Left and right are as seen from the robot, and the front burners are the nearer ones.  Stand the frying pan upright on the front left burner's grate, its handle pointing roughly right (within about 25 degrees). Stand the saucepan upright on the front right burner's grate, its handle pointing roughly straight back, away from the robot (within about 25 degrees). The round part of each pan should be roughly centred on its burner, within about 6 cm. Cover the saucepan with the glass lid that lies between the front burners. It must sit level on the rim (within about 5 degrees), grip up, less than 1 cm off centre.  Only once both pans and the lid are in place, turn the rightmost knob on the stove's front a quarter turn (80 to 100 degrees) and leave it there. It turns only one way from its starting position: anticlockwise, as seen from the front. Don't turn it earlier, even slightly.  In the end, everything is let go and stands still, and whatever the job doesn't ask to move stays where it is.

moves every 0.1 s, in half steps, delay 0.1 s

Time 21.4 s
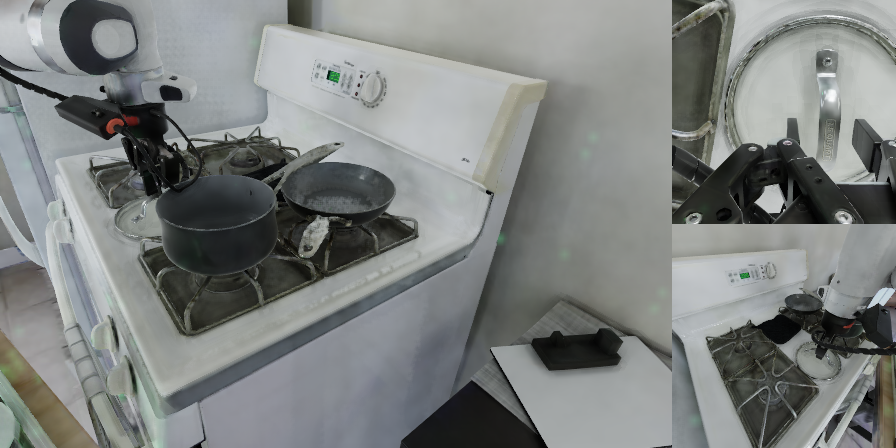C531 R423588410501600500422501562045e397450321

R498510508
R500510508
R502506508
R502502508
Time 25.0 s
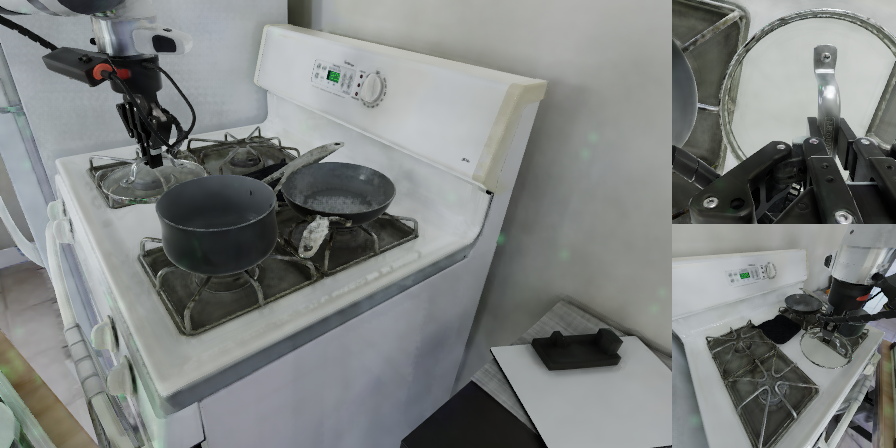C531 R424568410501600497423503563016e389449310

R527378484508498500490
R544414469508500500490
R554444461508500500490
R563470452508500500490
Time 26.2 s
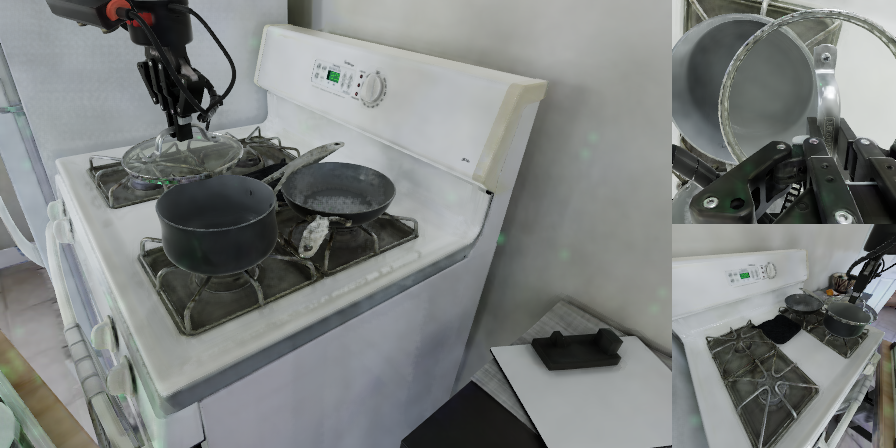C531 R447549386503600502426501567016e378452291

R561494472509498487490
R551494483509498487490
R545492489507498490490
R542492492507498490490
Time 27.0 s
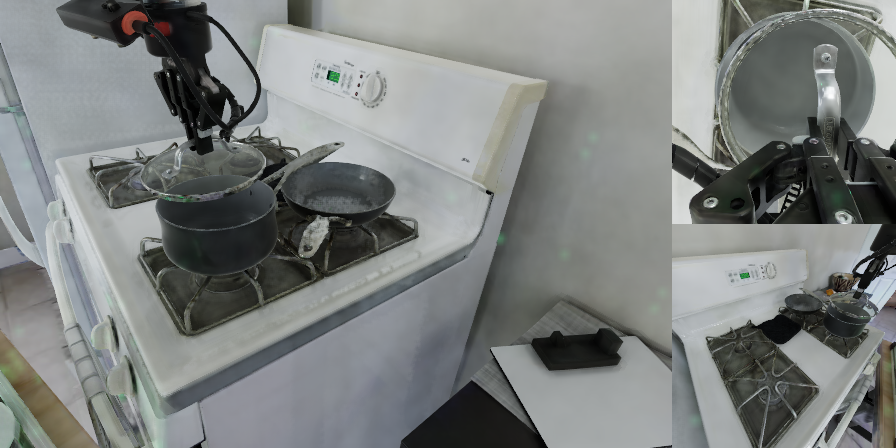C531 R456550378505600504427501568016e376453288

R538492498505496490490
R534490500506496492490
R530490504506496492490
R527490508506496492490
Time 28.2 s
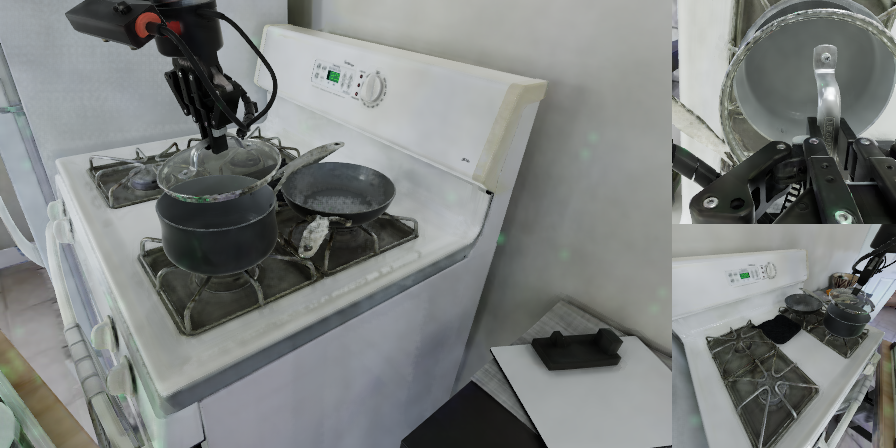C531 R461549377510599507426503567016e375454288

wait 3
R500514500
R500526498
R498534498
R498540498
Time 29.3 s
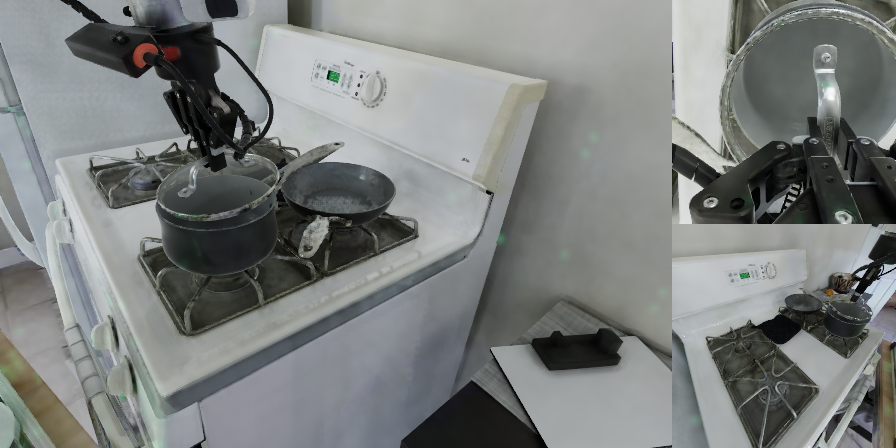C531 R460555376511599508426503567016e375454288

R488512497
R486508497
R488508499496500504490
R490508503496500506490
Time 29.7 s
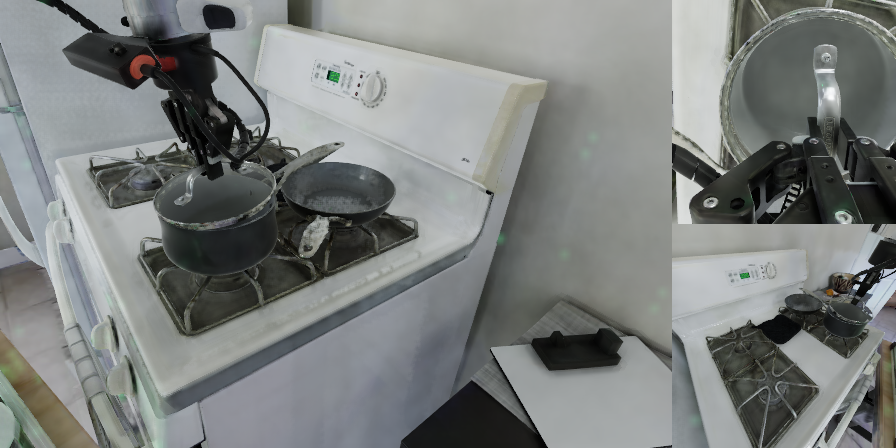C531 R459558375510599507426503567016e375454288

R492510504492500508490
R492514504491500513490
R494516506489500515490
R496516506487500517490
R496516506487500519490
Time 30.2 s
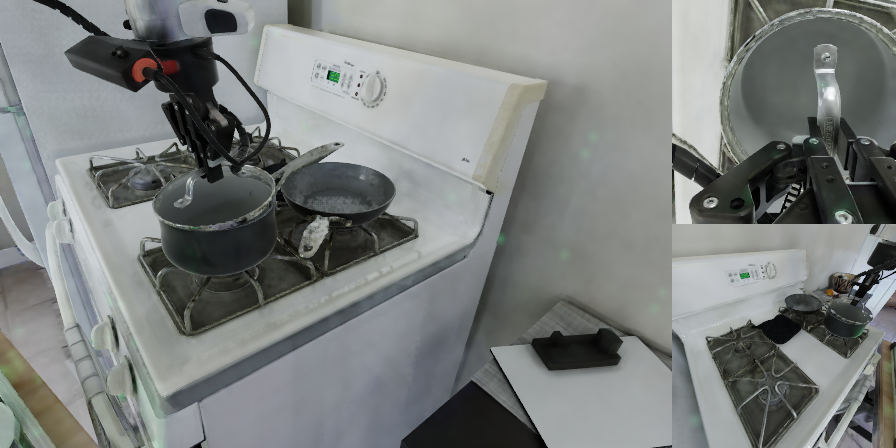C531 R459559375509599506426503567016e376453289

R498518506487500519490
R496516506489500517490
R496512504491500515490
R494510504493500512490
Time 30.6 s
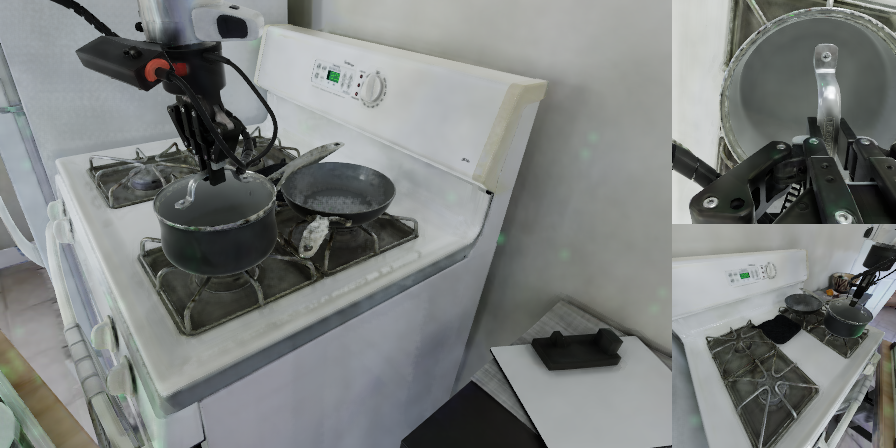C531 R460560375505600503426502567016e379452292

R492506502493500510490
R492504502495500510490
R492504502495500510490
R492504502495500510490
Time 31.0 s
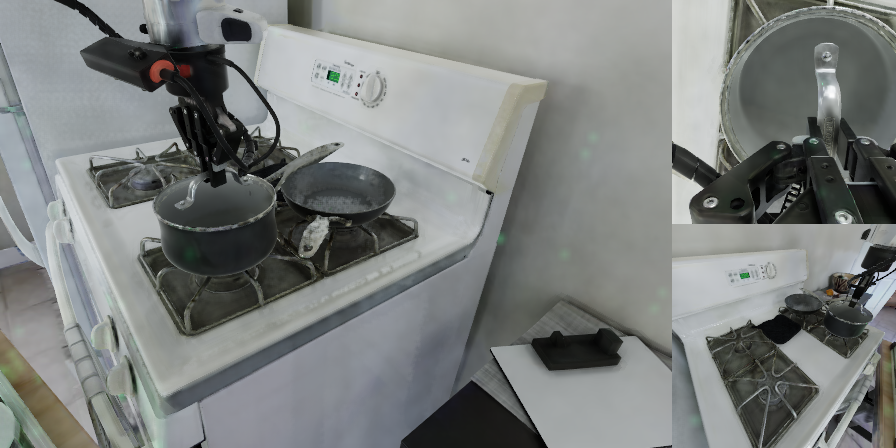C531 R460561375504600501426502567016e381451293

R492502504496500508490
R492504504
R492504504
R492504504
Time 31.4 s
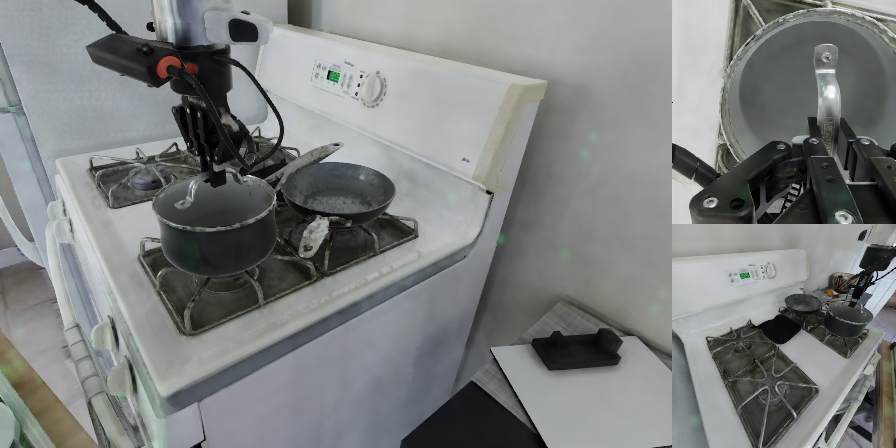C531 R460561375501600499426501567016e383451295

R494502502
R496502502
R496502500
R496502500
R496502500
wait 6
R498502500500500498529
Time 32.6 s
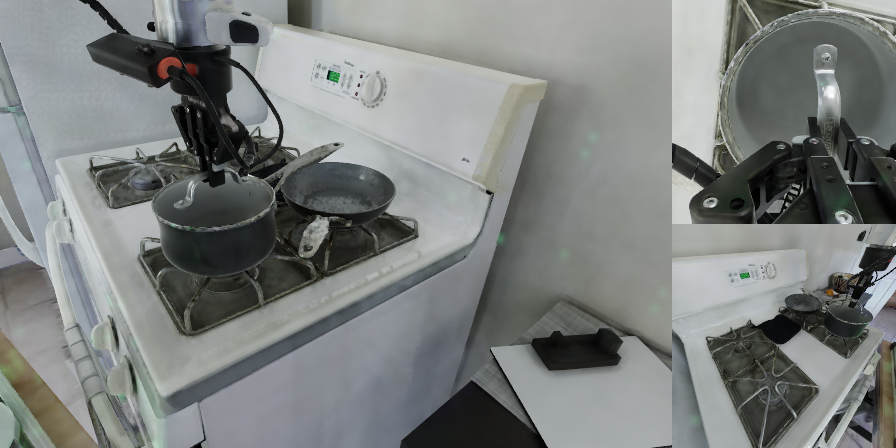C531 R459561376499600499426500567016e383450295

R498502500500500498529
R498502500500502498529
R506498498500502498520
R512496497502502496511
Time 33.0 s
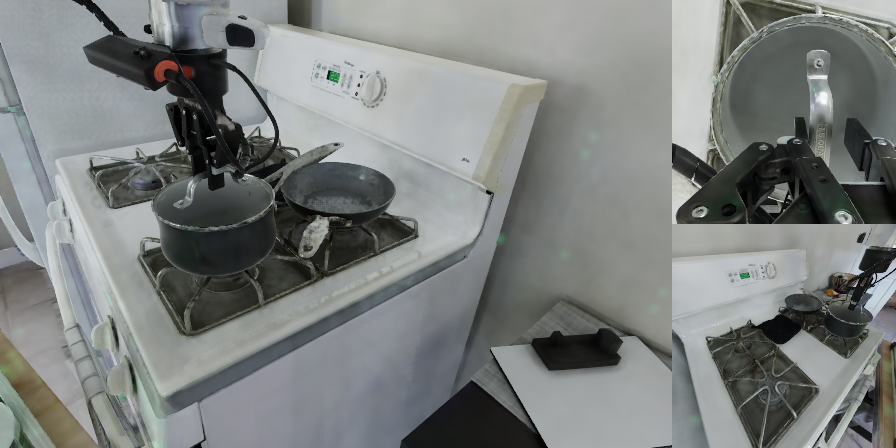C531 R458562376498600499425499566039e383450295

R512494497
R512494497
R510496495
R508498496
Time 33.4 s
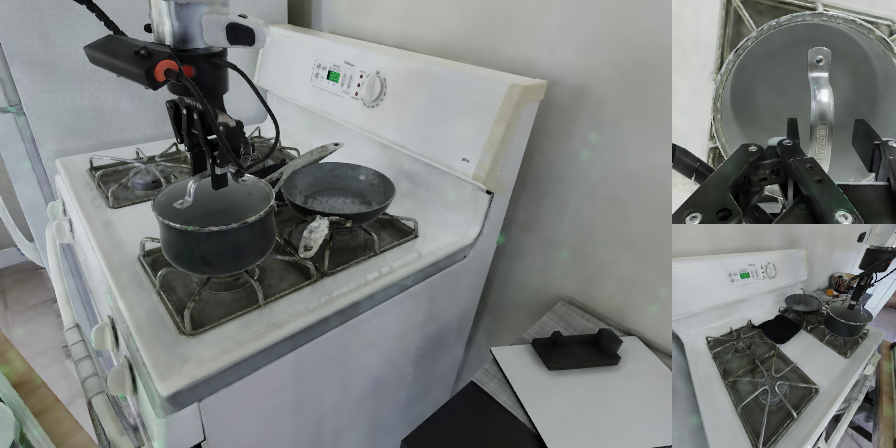C531 R458561376499600500425499566045e383450295

R506500496
R504502498
R502502498
hold
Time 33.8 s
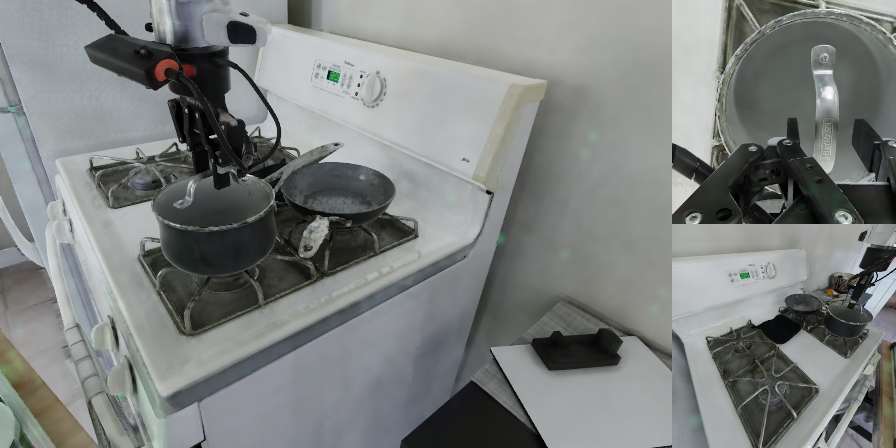C531 R459561376500600500426500567045e382451294

R502474498500504502500
R502448500504506504500
R534430500509512510500
R562418500513516515500
R582440501515518517500
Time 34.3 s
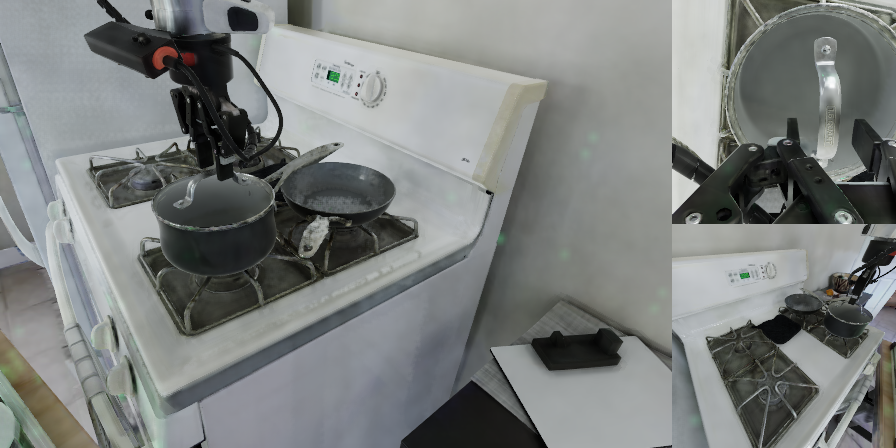C531 R462556376501600504429498570045e382451293

R592466503513514519500
R593492507509510520500
R595508513507508522500
R599512516507506520500
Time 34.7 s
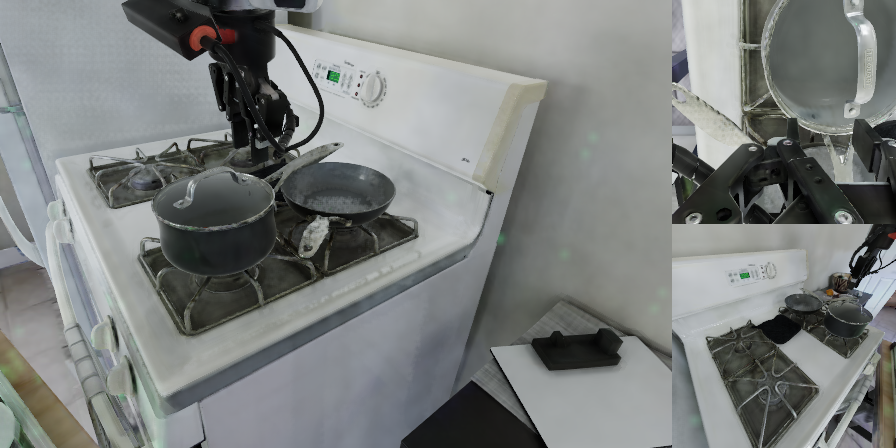C531 R475549374498599512436489576045e386450295

R603512518509506520500
R607512520509506518500
R609512520509506518500
R607512520509506516500
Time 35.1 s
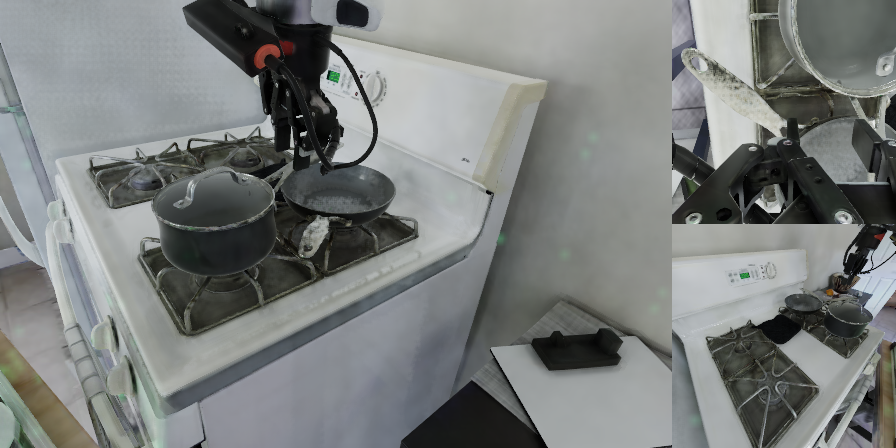C531 R489550374493598518441482579045e396449302

R606520524511508517500
R602528528511508517500
R600534530511508519500
R586546539511506519500
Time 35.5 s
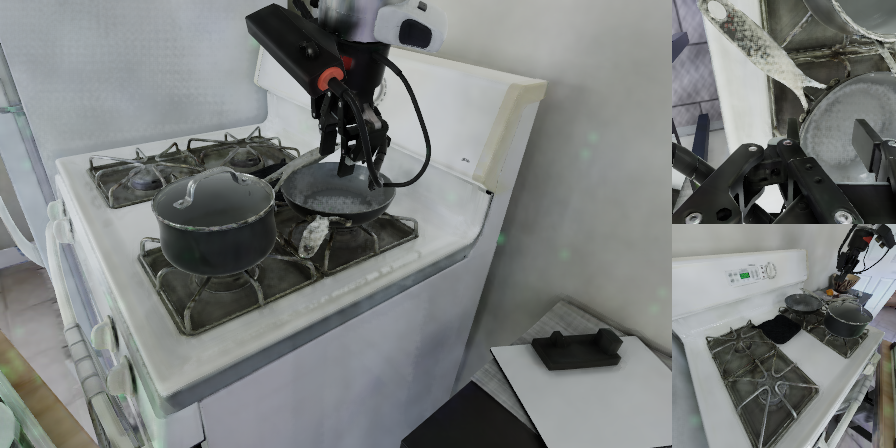C531 R503552375491597524448474582045e407449310

R571554546511506517500
R557556547509504516500
R545550546509502514500
R536538538507500512500
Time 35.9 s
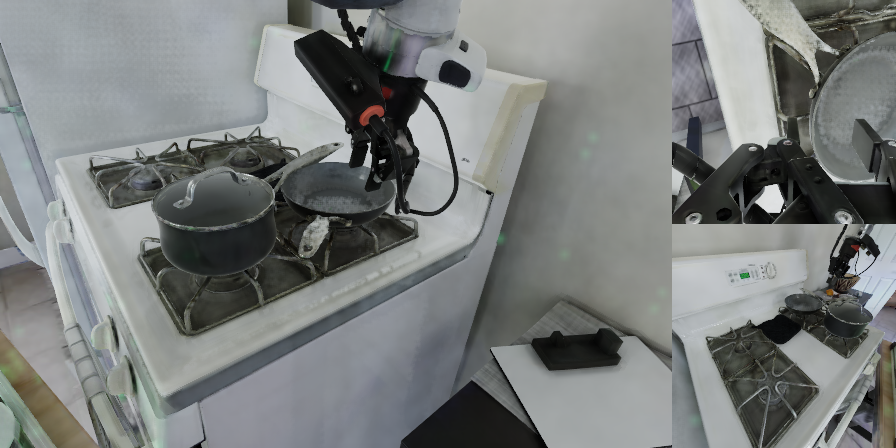C531 R512559379486594530455467583045e418452318

R530532534506500508500
R524528531506498508500
R518524529506498506500
R516524527506498506500
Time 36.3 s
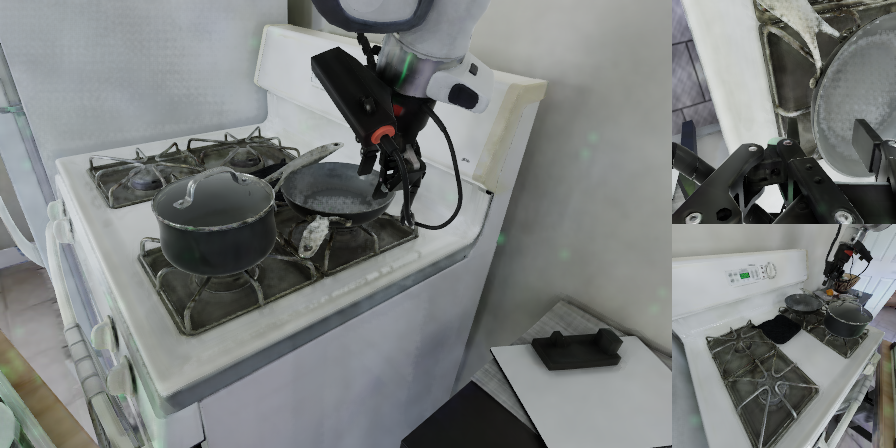C531 R515563382485593532458464583045e423454321

R516524527506498506500
R516526527504498506500
R518526527504498504500
R515522525
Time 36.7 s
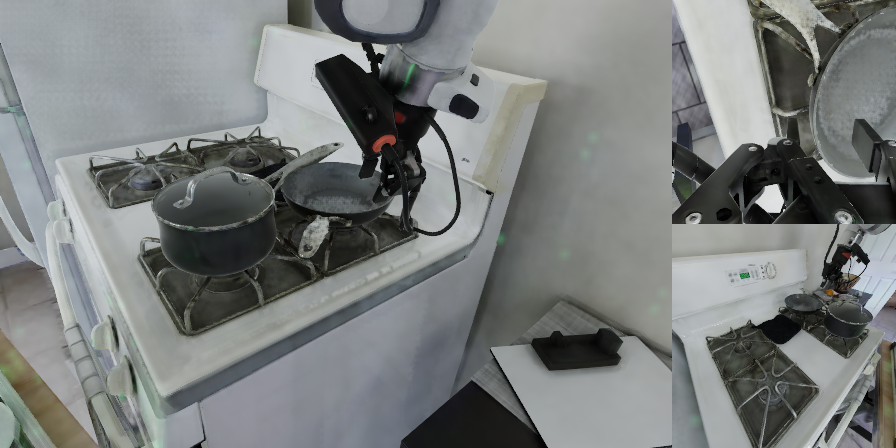C531 R516565384483593534459463583045e424455323

R513518523
R513514521
R511512519
R511510515
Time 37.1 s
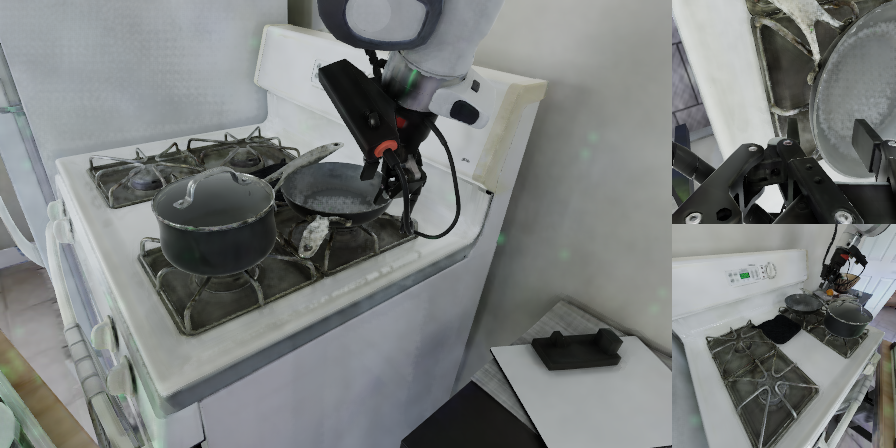C531 R517567385483592534459462583045e426456324

R507508510
R504504504
hold
R498496498
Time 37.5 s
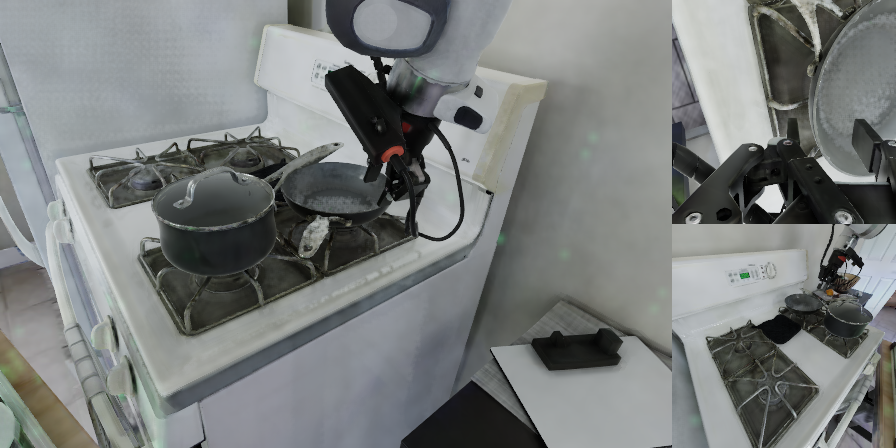C531 R518568387483592535458461582045e428457326

R496496498
R494496498
R492496498
R492496498
R492496498
R494496498
R496496498
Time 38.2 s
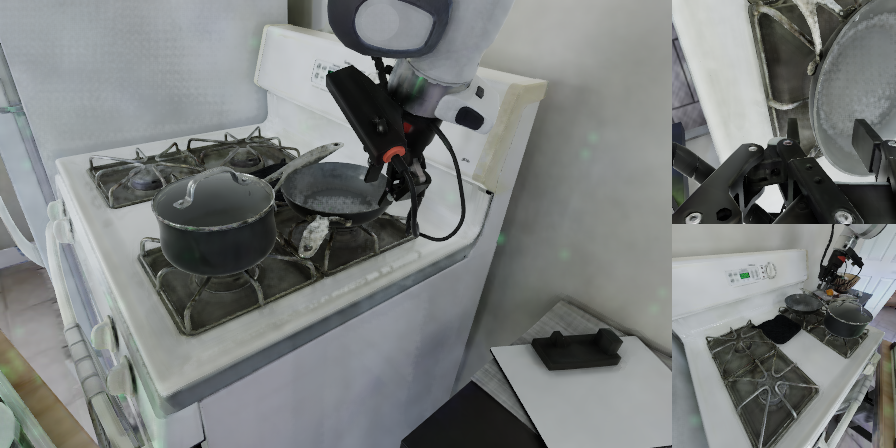C531 R518568387482592535458461582045e428457326

R496496498
R498496498
R498496500
hold
hold
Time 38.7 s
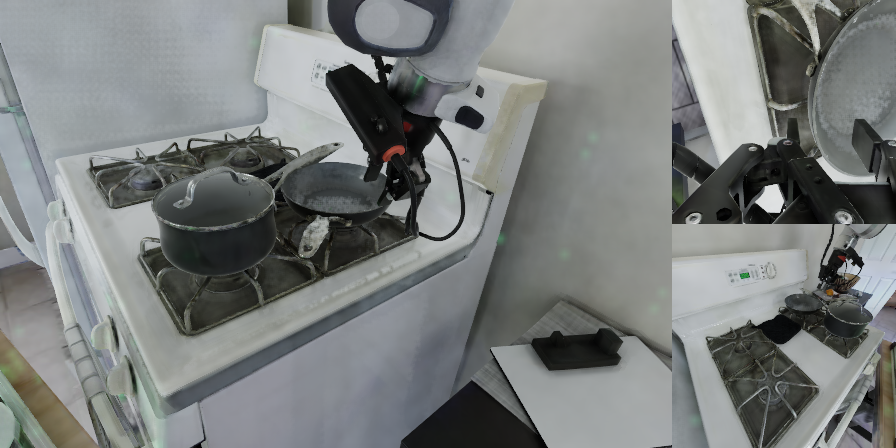C531 R518568387482592535458461582045e428457326

hold
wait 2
R494526506
R491546517
R493546514
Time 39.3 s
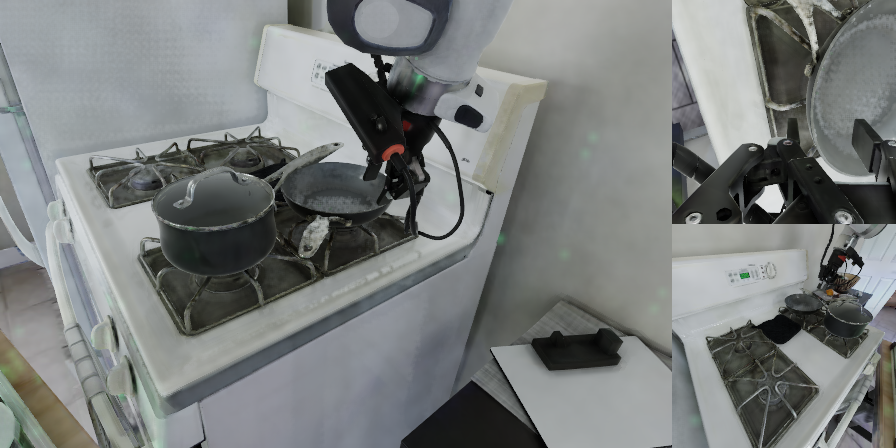C531 R517568387481592535458460582045e428457326

R499558516
R507560516
R509560518
R509556516
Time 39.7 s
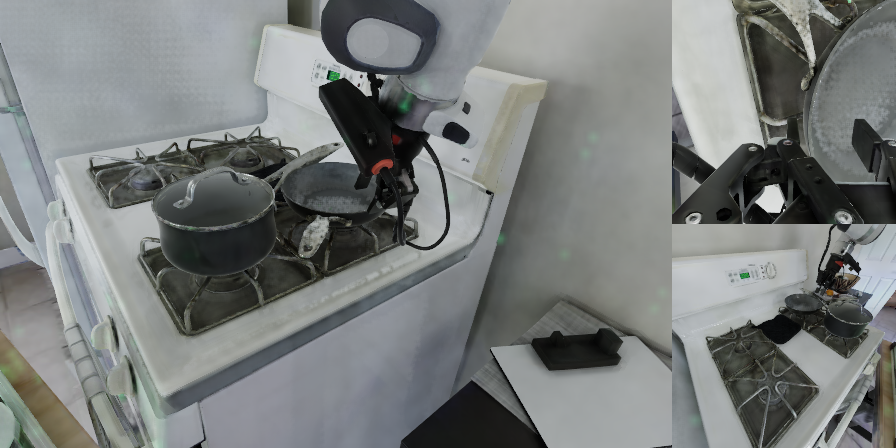C531 R515573389479591535459459582045e429458327

R511544511
R511538509500502494500
R511534509500502494500
R511534509500502494500
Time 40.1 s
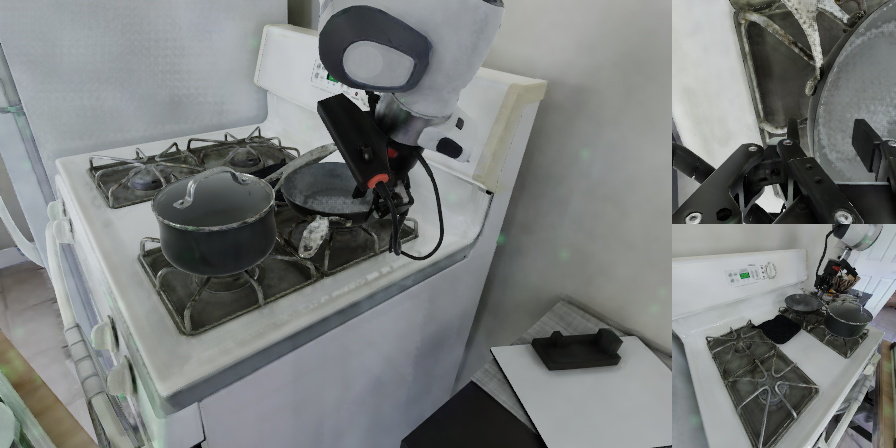C531 R514578391479591535459459582045e431459329

R509536510500500494500
R509536510500500494500
R508536508498500494500
R510530505498502494500
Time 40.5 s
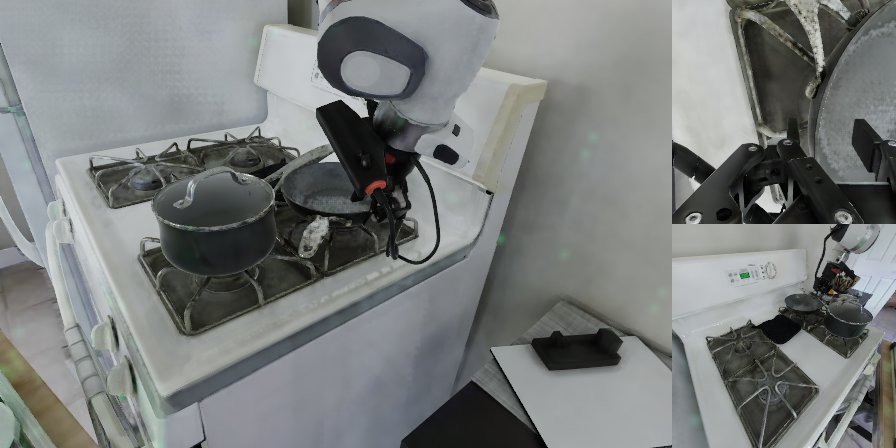C531 R514580392479591536459459582045e432460330

R512526503498502492500
R512520503500502492500
R512518503500502494500
R510518503500500494500
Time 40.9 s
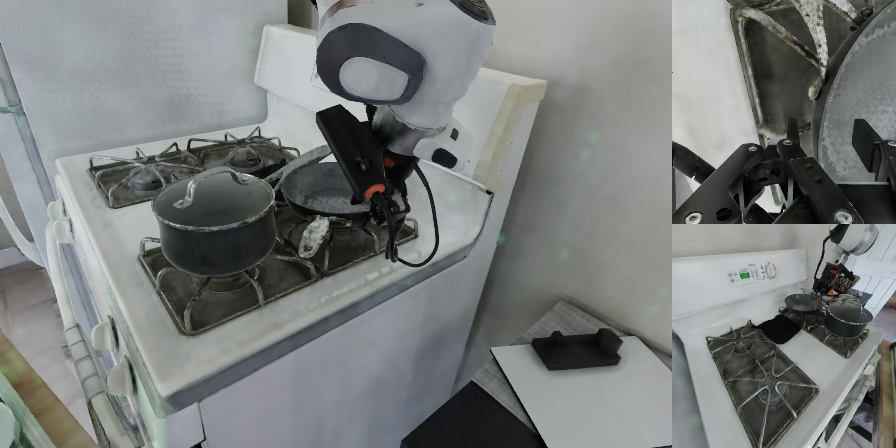C531 R514582393479591536460459582045e432460331

R510518501498500494500
R508518502
R504512502
R504506500
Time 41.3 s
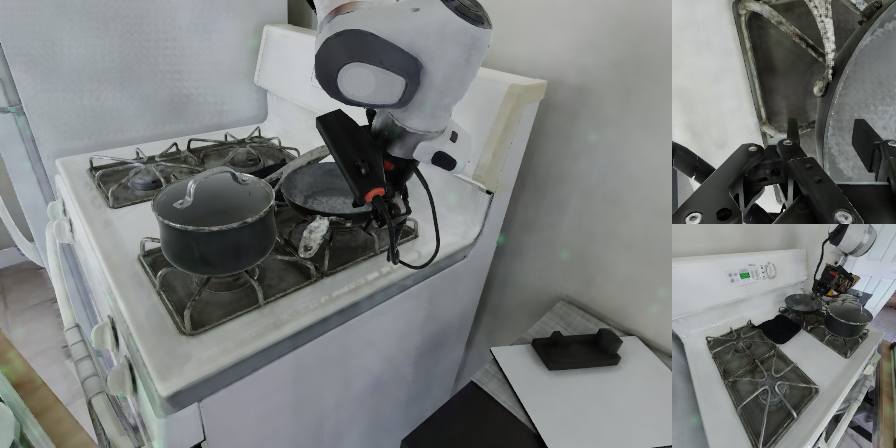C531 R515583393481592535459460582045e433461331

hold
R502498496
R502498498
hold
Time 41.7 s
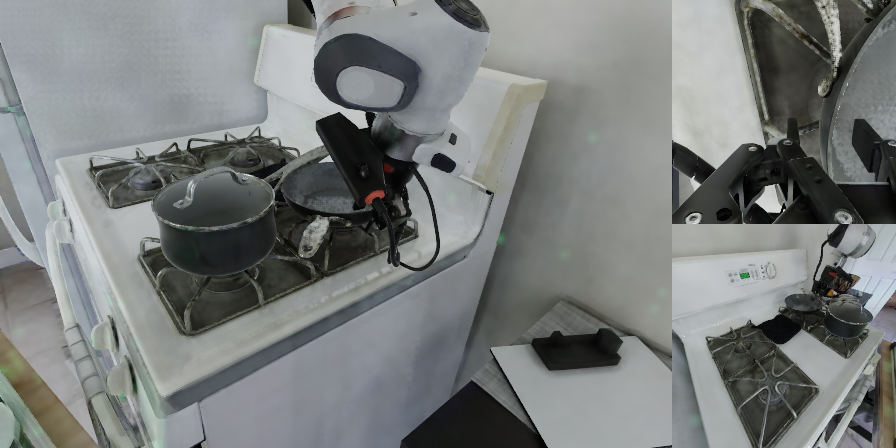C531 R515584393482592535458461582045e433461332

hold
hold
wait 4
R500498500500500500460
R500498500500500500460
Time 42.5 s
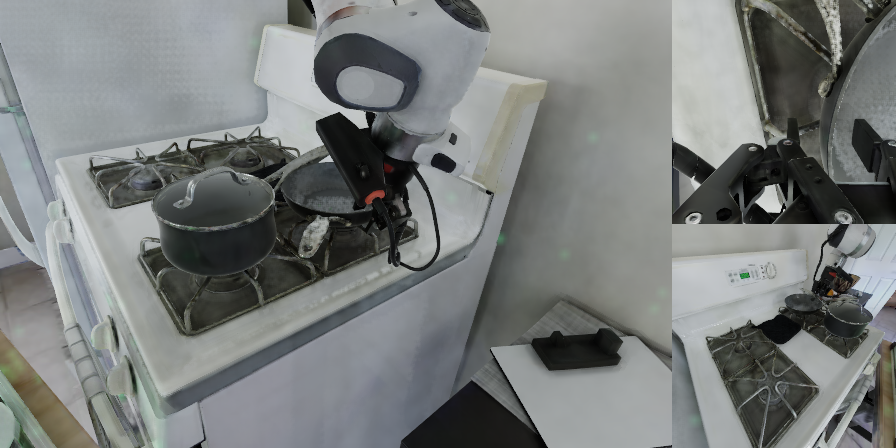C531 R515584393482592535458461582044e433461332

R500498500500500500460
R500498500500500500468
R500498500500500500478
R500498500500500500488
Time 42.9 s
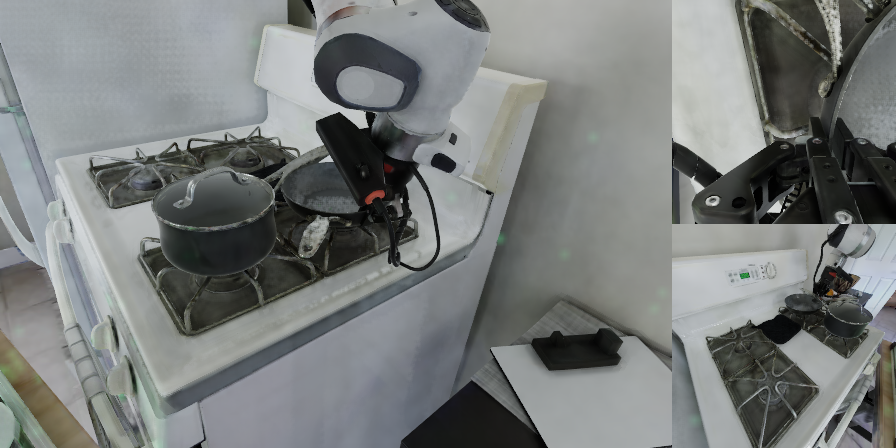C531 R515584393482592535458461582010e433461332

R500498500500500500492
R500498500500500500492
R500498500500500500492
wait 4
R509478487
R521460475
R539458454
R552456437
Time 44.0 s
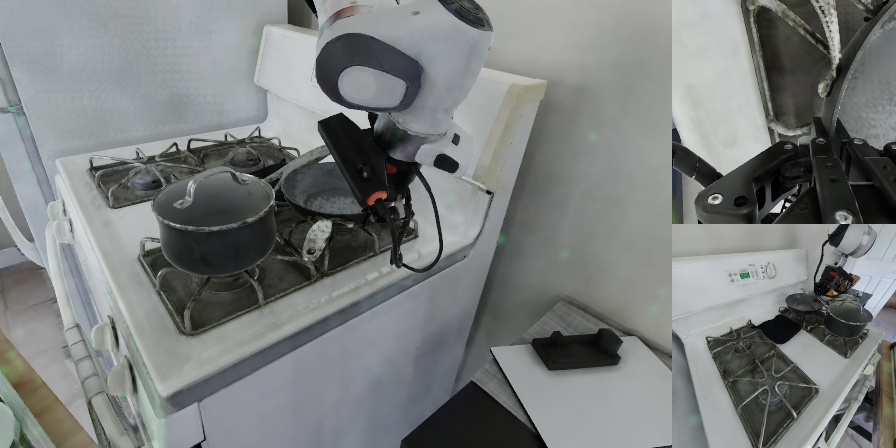C531 R517584391483592535459461583008e433461331

R558458427
R547466439
R547470441
R551474443500496504492
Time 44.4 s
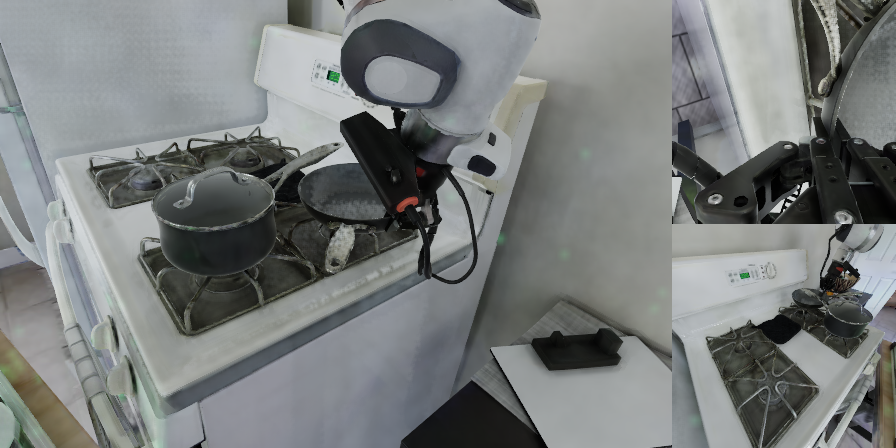C531 R525580381484592535459461583008e435461329

R556476437500496504492
R549480449498496504492
R539442452498490504492
R530404456498486504492
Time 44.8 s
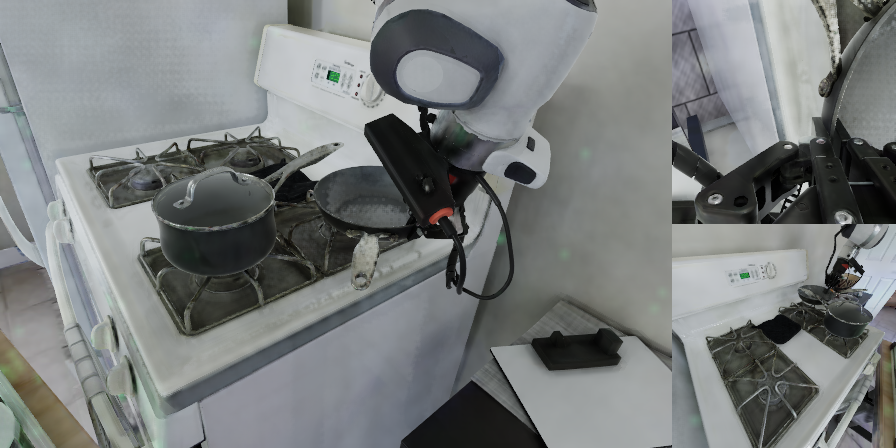C531 R532577372484592536459461583008e437462327

R514364469498482504492
R499336478500482504492
R468330498500480504492
R443334513498478504492
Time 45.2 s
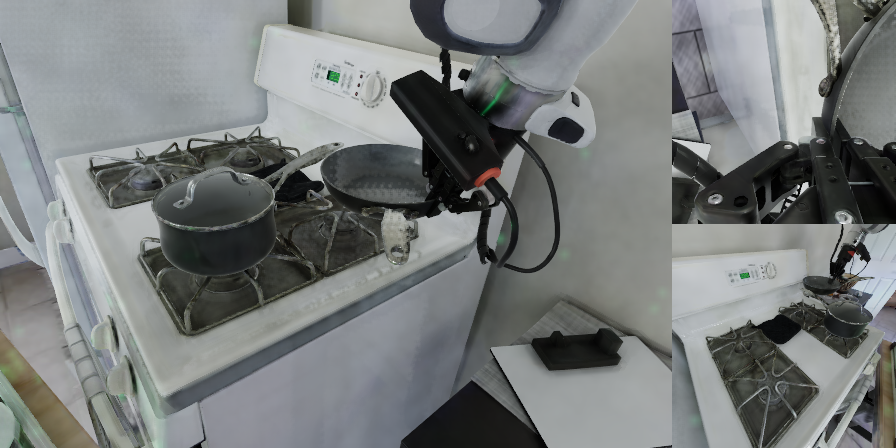C531 R535565368482592535454461580008e437461325

R424382530496478504492
R414426545496482504492
R411462553494484504492
R426486538494490504492
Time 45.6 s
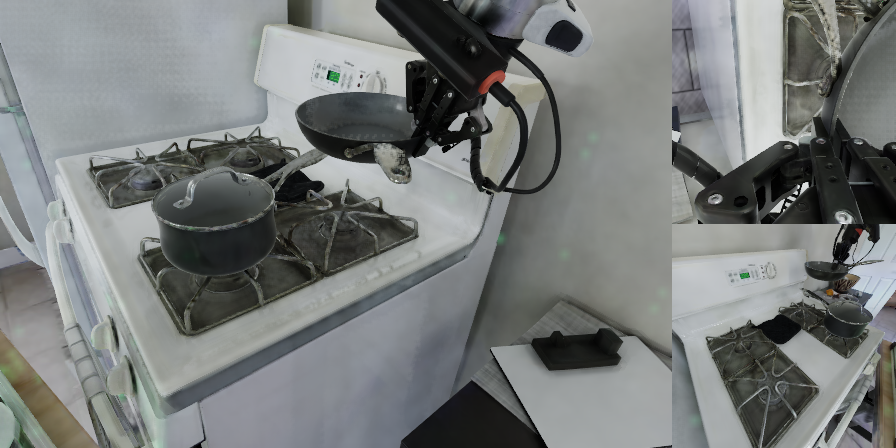C531 R526544374477591533444460572008e429456321

R424494536494490504492
R424494534496490502492
R418490541496490500492
R432488532496492498492
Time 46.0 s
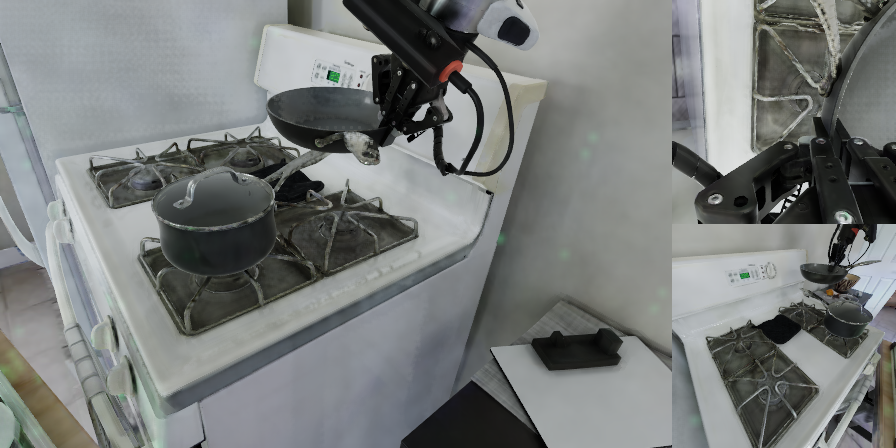C531 R518545381473591531440459569008e425455321

R432486536496492498492
R430488538496492496492
R424490544498492496492
R438490536498494496492
